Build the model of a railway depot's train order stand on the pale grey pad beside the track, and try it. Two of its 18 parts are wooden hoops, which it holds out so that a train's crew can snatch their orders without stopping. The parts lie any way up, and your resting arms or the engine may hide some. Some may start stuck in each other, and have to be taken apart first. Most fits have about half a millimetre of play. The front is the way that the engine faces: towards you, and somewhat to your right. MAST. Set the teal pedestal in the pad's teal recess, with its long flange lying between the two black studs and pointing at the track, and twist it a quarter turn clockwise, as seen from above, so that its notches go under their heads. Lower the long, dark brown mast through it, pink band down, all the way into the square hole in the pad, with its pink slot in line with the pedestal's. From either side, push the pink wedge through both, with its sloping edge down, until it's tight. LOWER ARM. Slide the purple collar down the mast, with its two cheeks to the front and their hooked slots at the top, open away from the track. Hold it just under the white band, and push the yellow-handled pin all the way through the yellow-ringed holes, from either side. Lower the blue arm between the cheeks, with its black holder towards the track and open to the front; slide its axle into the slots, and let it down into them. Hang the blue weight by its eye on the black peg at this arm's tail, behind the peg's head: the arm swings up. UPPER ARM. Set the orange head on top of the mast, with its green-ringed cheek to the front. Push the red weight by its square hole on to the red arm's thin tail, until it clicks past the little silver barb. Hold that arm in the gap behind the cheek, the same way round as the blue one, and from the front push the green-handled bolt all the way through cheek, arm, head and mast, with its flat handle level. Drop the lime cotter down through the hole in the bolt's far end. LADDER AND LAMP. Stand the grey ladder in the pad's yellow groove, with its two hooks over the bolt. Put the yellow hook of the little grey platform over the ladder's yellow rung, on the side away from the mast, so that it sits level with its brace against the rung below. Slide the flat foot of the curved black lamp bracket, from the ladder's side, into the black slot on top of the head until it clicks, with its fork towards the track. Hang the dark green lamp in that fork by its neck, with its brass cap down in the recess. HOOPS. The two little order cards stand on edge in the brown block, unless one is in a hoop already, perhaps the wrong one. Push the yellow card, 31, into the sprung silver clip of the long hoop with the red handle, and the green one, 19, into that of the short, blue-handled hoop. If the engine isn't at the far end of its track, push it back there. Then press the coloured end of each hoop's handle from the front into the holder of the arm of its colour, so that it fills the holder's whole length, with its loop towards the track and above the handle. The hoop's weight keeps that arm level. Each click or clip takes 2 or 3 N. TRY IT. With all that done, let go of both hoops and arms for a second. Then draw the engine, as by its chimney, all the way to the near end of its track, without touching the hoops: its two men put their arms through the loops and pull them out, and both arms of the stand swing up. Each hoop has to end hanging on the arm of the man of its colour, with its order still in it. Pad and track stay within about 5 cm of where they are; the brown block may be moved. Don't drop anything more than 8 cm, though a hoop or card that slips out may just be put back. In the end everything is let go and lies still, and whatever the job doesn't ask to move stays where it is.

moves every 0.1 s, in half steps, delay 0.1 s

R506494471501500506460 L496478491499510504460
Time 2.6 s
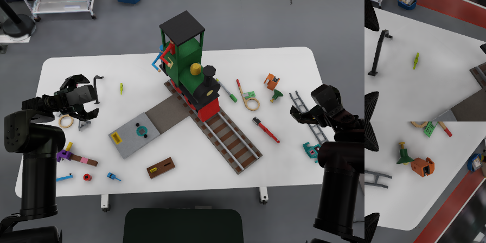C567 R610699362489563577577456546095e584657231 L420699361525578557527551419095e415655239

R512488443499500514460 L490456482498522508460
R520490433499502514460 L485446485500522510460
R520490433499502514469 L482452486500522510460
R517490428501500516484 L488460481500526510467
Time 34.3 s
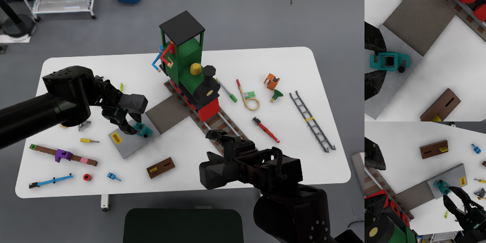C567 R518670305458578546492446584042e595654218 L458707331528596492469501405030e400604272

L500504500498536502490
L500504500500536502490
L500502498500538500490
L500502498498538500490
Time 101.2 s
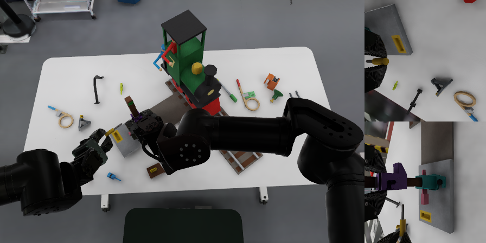C567 R462683333460571558418500443028e569615282 L435695321502570572451438562013e376602244

L534460484520512502490
L521486496508506502490
L513496505
L513494507
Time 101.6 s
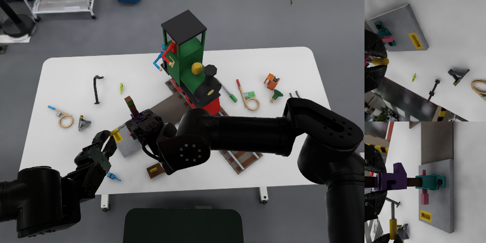C567 R462683333460571558418500443028e569615282 L441688319506561579456430557013e375602241

L513494507502502502490
L513494509504502501490
L511494508
L507496506
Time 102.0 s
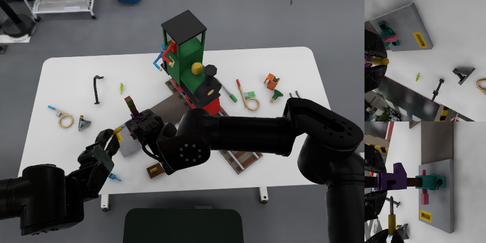C567 R462683333460571558418500443028e569615282 L443687320507560580457429557013e376603244

hold
hold
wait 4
L504500503502502502490
L509500504499504504490
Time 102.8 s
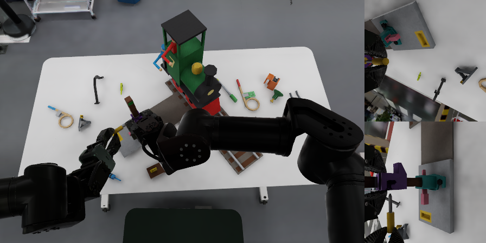C567 R462683333460571558418500443028e569615282 L444687320507559580458429556013e376603245

L513500507
L514498511
L514498513
L514498511
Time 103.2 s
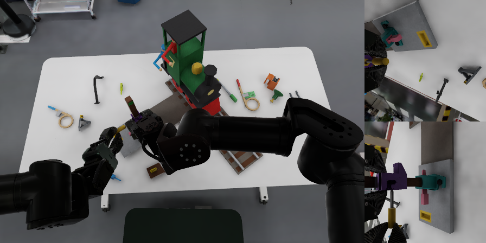C567 R462683333460571558418500443028e569615282 L446687322507560580459429557013e378603247

L509498506
L507500506
L511500506
L511500506
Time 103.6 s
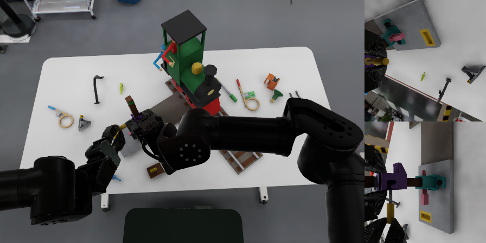C567 R462683334460571558418501443028e569615282 L448687323507560580460429557013e379604250

L509498504
L510496502
L510496500
L510496500
L510496500
L510496500
L510496500
L510496500
L510496500
L510496500
L510496500
L510496500
L510496500
L505496497500500500490
L500494492498500502490
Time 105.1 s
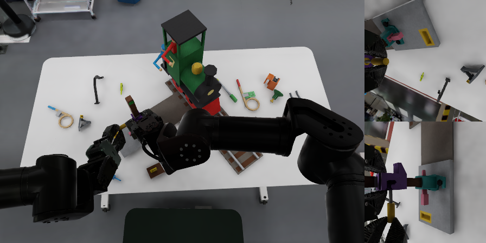C567 R462683333460571558418501443028e569615282 L448687324506560580460428557013e380604251

L498494489497498504490
L503496496
L509500504
L511500506
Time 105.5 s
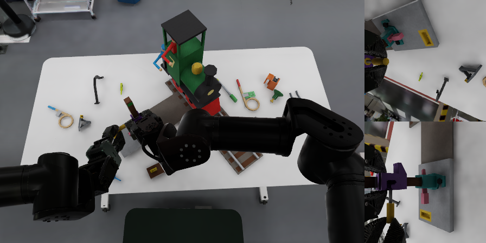C567 R461683333460571557418500442028e569615282 L448686323504561579460428558013e380604252

L509500504
L506500501
hold
hold
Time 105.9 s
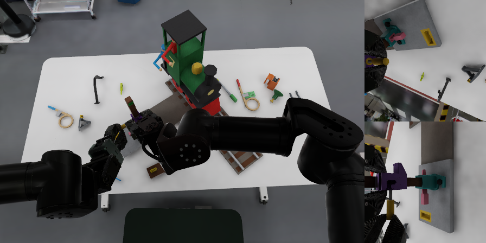C567 R461683333460571558418500443028e569615282 L449686324504561579460428557013e381604253

hold
L509500504
L514500509
L516500510
L509500504
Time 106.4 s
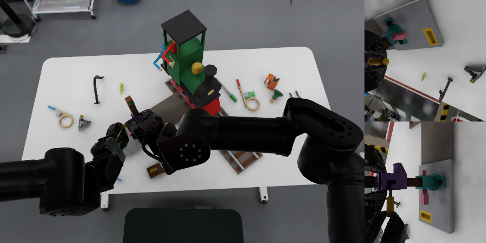C567 R462683333460571558418501443028e569615282 L450686325504561579460428557013e383605255

L509500506
L511502506502500498490
L513502509
L513502507
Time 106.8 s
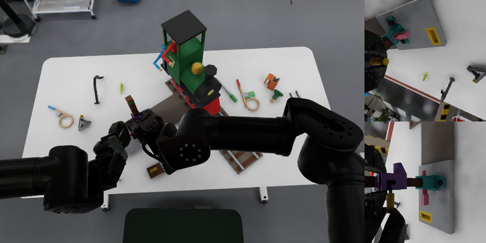C567 R462683334460571558418501443028e569615282 L452686326504561580460428557013e384605257

L507500504
hold
hold
hold
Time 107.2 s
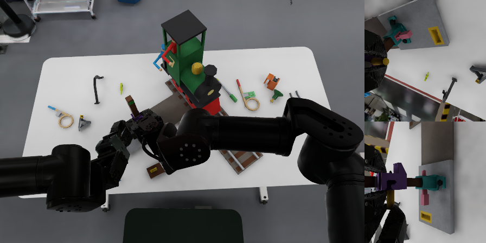C567 R462683334460571558418501443028e569615282 L453687327504560580460428556013e385606258

hold
R498500498500500500514 L502500500500500500514
R498500498500500500513 L502500500500500500512
R498500498500500500511 L502500500500500500510
R502500502500500500505 L496502499
L496502499
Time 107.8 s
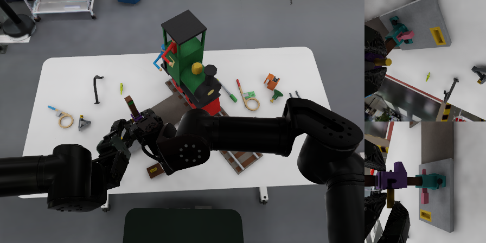C567 R461683333460571558418500443038e569615282 L454686327504560580460428557022e385606258

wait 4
R507492493 L497486483
R511482486 L497472465
R517470477 L492454460496500501500
R518462473 L485442464491500504500
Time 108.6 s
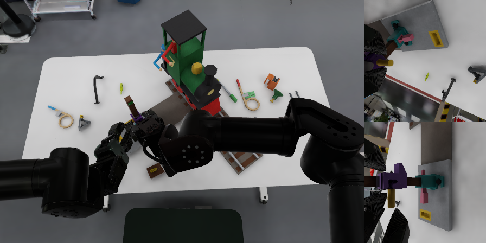C567 R463681331460572557418500443039e570615282 L453684322503562579460429558023e383604256

R517466477 L484438476493500505500
R509480487 L477438481491500506500
R505492497 L465438483484500509500
L468440489484498509500
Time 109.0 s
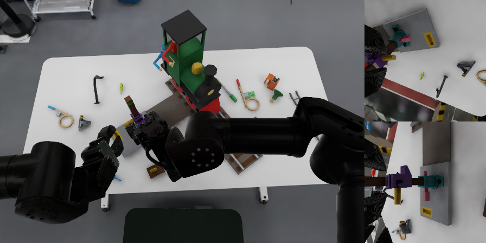C567 R465676328460571557418500443039e574613282 L448674315500569572463433564023e381597254

L460452488481498512500
L447464479474498515500
L441472478472498517500
L441478478472496517500e505446503
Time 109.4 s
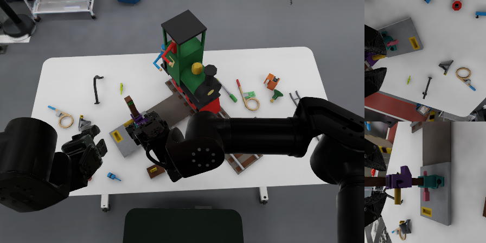C567 R465676327460571557418500443039e574613282 L439666309492581558469442575023e380588254

L442486474470498516500e511444508
L438488475470498518500
L437492477472498519500
L442500472470498518500
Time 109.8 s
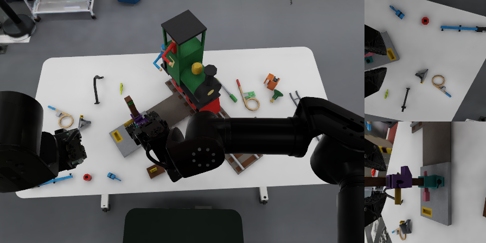C567 R465676327460571557418500443039e574613282 L427665303481591538473458587023e382579255

L438504475471498521500
L436508475471498521500
L438522473472498519500
L442532474472498519500
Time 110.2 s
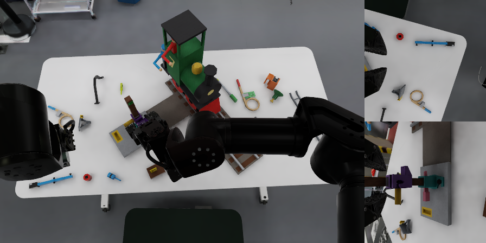C567 R465676327460571557418500443039e574613282 L415667296469594517476475594023e386569257

L461526480481500512500
L468538485486500509500e525482519
L471554484484500509500e533484529
L460558484483498513500
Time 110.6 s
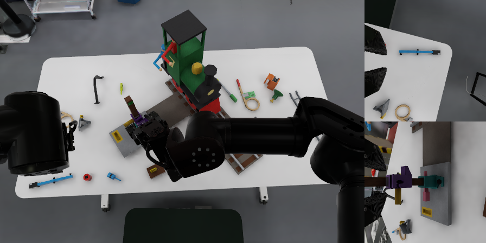C567 R465676327460571557418500443039e574613282 L408675292462592503477487596023e390567261

L470564486486498509500
L479572485489500506500e535518538
L482574486491500504500e539516539
L478570487491500506500
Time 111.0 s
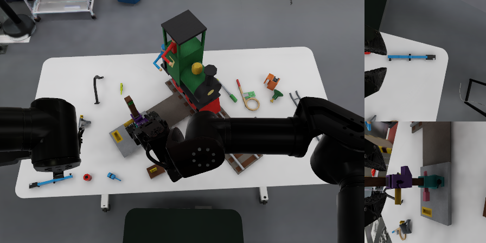C567 R465676327460571557418500443039e574613282 L403688290457590495477494597023e396570268

L482566488491500506500
L486558491493500505500
L491546494495500503500
L489536496e519512516
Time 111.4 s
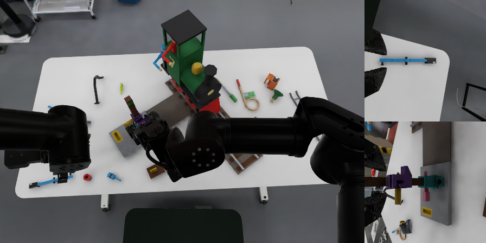C567 R465676327460571557418500443039e574613282 L399700288454588490476499597023e401576273

L490528498e518504512
L486518497
L490516498
L492516498
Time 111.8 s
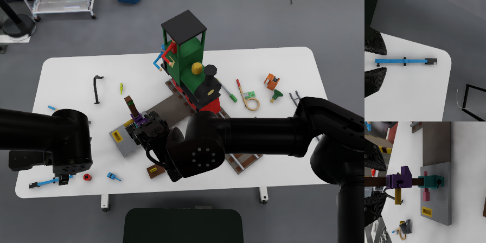C567 R465676327460571557418500443039e574613282 L397705287454588490476499597023e403578275

L494514499498500500500
L494514499
L494514501
L496510499
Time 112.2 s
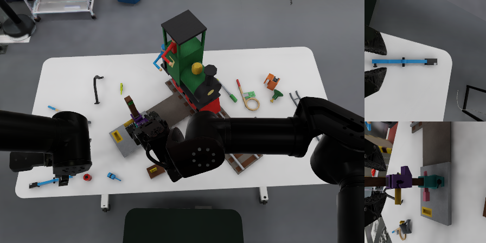C567 R465676327460571557418500443039e574613282 L396708287454588489476500597023e403580275

L498504500
hold
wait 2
L496512501
L492520498500500502500
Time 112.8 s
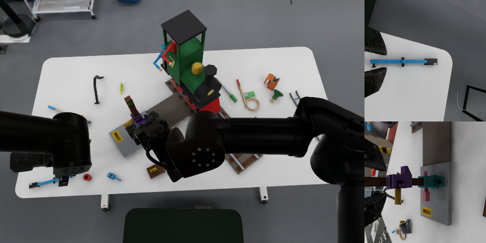C567 R465676327460571557418500443039e574613282 L396709287454588489476500597023e403581276

L489522496
L493518496
L496510499
L496510499
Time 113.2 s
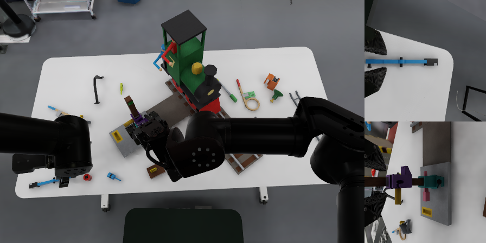C567 R465676327460571557418500443039e574613282 L394713286453587488476500597023e403584276

L494512501
L492514498
L492512498
L496506499
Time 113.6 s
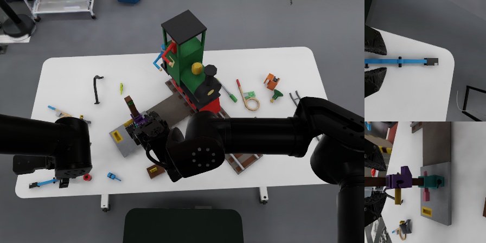C567 R465676327460571557418500443039e574613282 L393715286453587488476500597023e403585276

hold
hold
hold
L500500500500500500477
L500500500500500500477
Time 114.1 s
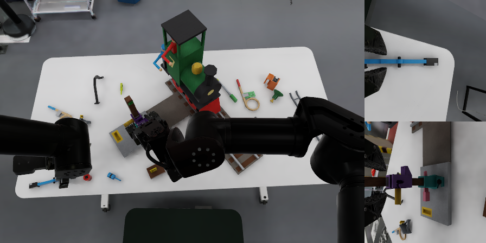C567 R465676327460571557418500443039e574613282 L393715286453587488476500597020e403586276

L500500500500500500484
L500500500500500500493
L500500500500500500493
L500500500500500500493
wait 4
R502454509511502508500 L500470502500498500493
R505406515521502519500 L501438504
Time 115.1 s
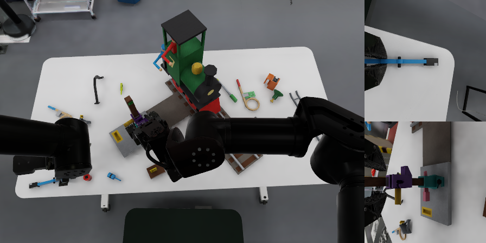C567 R466675328460570558418500443039e575613282 L393715286453587488476500597008e403585276

R507396518522502521500 L508442520497490493493
R509416514519502518500 L516464530495482487493
R508426512519500516500 L515474538497480485493
R505452507512500511500 L509482526500488490493
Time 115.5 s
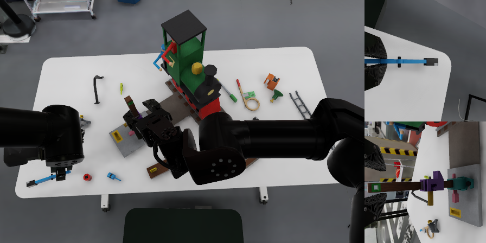C567 R467657331452556568417498444039e582611280 L395706289460590481468505595008e402577274

R504452509514502513500 L512482531498486489493
R505436515521502519500 L521480535491478482493
R506452511517500516500e522520482 L514482542497482487493
R508470512519502518500e523534476 L514480542497482485493
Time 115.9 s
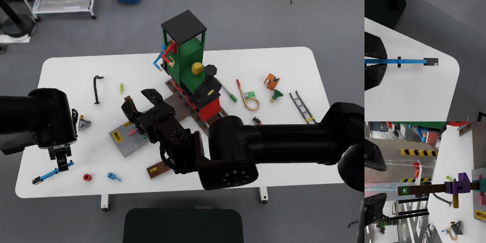C567 R467645333447541574417496444039e587612277 L398702295472592474457513590008e402575273

R509476514524502523500 L528478543492476478493
R512502513526502524500 L526474554494470478493
R514524513526502524500 L526476550494468478493
R513542515524502523500 L529480539494468480493
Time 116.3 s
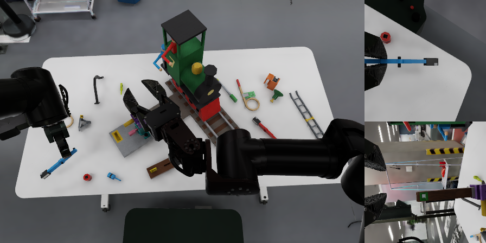C567 R469638337443516581418493444039e591620272 L403698303491593465444524579008e402575274

R515548515524504523500 L528480534496466481493
R509538508512502513500 L529480526495464483493
R499528496 L526482524497464485493
R496502497 L527484518497464485493
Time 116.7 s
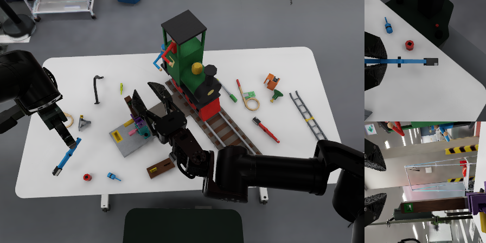C567 R471645340444499583418490444039e590630266 L409693309512592463431535563008e403579275

L528482514497462485493
R496500499 L525482509497462487493
R496500499 L525482507496462489493
L525484507496462489493
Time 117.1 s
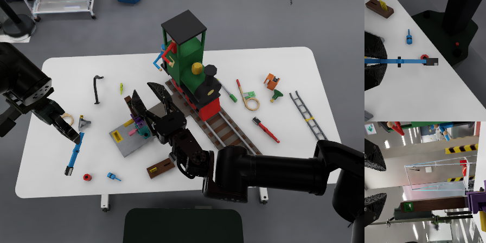C567 R471645340443499582418490444039e590630266 L414690312531589466420543542008e401581275

L525484505496462489493
L524486503496462491493
L524484501496462491493
L525484499498462491493
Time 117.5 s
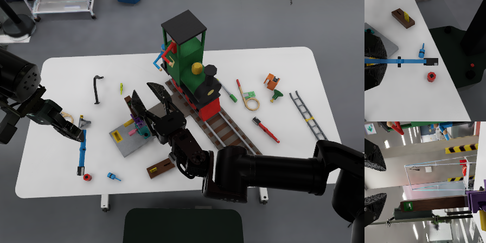C567 R471645340443499582418490444039e590630266 L419687312544586474415549518008e398582272

L523484499498460491493
L525480497498460489493
L526480495498462491493
L524482493496462491493
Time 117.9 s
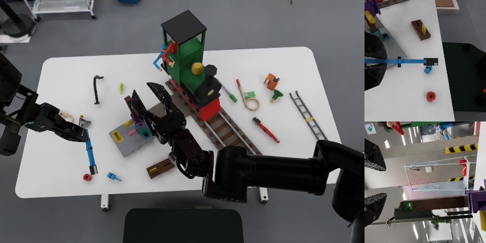C567 R471645340443499582418490443039e590630266 L423685312554583487416554493008e390583265

L524482495498460491493
L520484492497460493493
L523482488497462493493
L524482491495462493493
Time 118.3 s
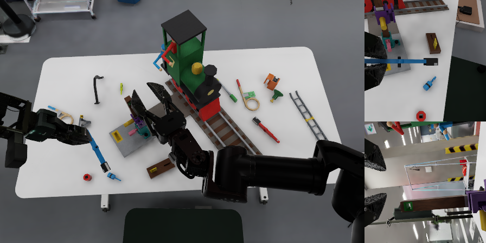C567 R471645340443499582418490443039e590630266 L427682311559581501424556469008e380582253

L524482491496462491493
L524482493495462493493
L526482493495462493493
L529478496495462493493
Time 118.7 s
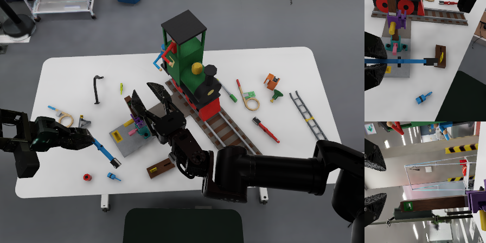C567 R471645340443499582418490443039e590630266 L431680310559579515437557447008e372586236

L530480494495462493493
L533478497496462491493
L533478499494462491493
L530478502492464490493
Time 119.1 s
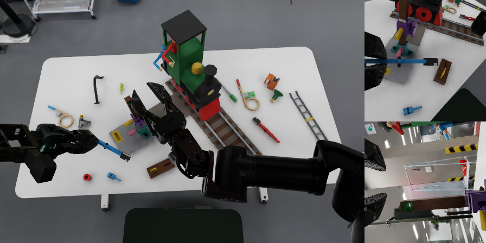C567 R471645340443499582418490443039e590630266 L435678309555579528457555429008e368597219

L530478502491464492493
L528482502491464492493
L533484499489466492493
L528488502487466491493
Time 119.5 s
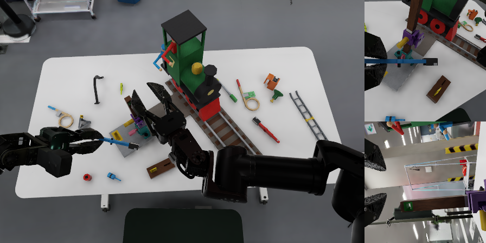C567 R471645340443499582418490443039e590630266 L439675310550578537481552417008e369604211

L530486504487468491493
L529488506485468493493e494456548
L529488508483470492493e494430568
L526490512481472492493
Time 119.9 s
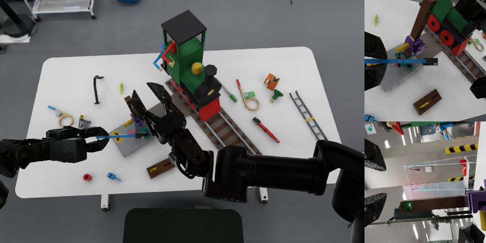C567 R471645340443499582418490443039e590630266 L444673311545579541507543410008e369599216

L526496513477472491493
L523496517477472493493e522406590
L520494522477472493493e528418583
L518494524477472493493
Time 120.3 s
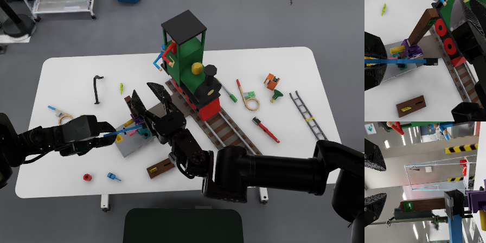C567 R471645340443499582418490443039e590630266 L449672314542582537529527408008e371583232

L519494524477472491493
L522496521477474491493
L518498520479476492493
L514500513487484495493
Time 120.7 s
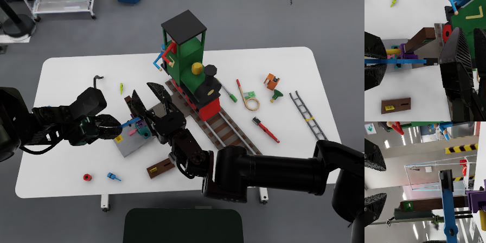C567 R471645340443499582418490443039e590630266 L453671318541585532548509413008e376575244

L507508507492490498493
L505512503494494499493
L504514503496496497493
L505514503496496497493
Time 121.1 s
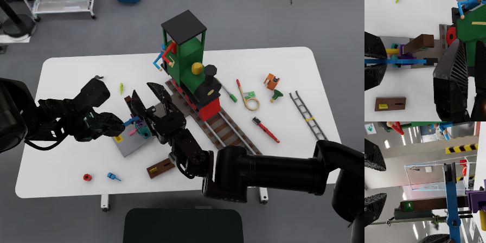C567 R471645340443499582418490443039e590630266 L454673320541586530555503416008e379573249

L505514503496496499493
L505510503496496499493
L505504503
hold
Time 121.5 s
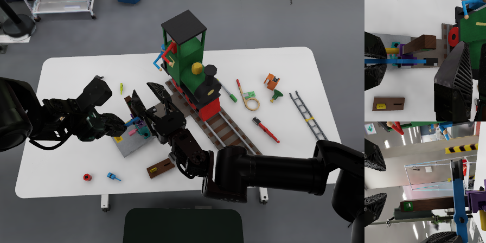C567 R471645340443499582418490443039e590630266 L455675320540587529557500418008e380574251

hold
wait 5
L500506500502500498493
L498512500503500496493
L497516495
